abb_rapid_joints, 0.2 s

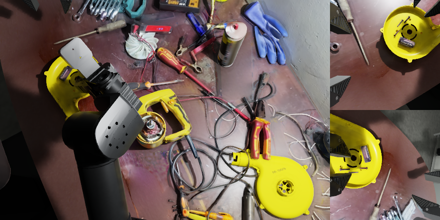R joints -22 -26 52 -131 14 56 73, 252 104 86, -20 65 -73, 96 29 0, 31. L joints -95 97 -105 -133 1 2 -81, 253 317 126, -10 -14 -99, -82 57 1, 79. Camera 275 -280 778, 15 27 -95, 87 -49 0
T_ROB_R: MoveAbsJ [-21.5,-26.2,52.2,-131.2,13.6,55.8,72.6], vmax, fine, tool0;
T_ROB_R: g_MoveTo 31.2;
T_ROB_L: MoveAbsJ [-95.0,96.5,-104.8,-133.2,0.8,2.4,-81.3], vmax, fine, tool0;
T_ROB_L: g_MoveTo 79.1;

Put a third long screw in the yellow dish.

T_ROB_R: MoveAbsJ [-10.8,-35.1,40.5,-141.4,8.7,52.8,71.8], vmax, fine, tool0;
T_ROB_R: g_MoveTo 60.1;
T_ROB_L: g_MoveTo 79.5;
